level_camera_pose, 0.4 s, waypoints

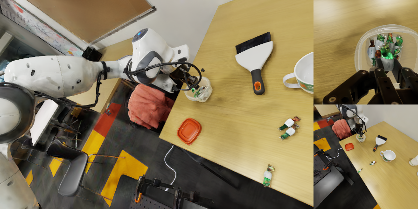R -257 538 532, -1 100 3, -65 -3 76, 20. Camera 631, -54 59 60, 74 67 0
R436634383499600503435497576020

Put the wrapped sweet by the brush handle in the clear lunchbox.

R437640383500600500432500573000
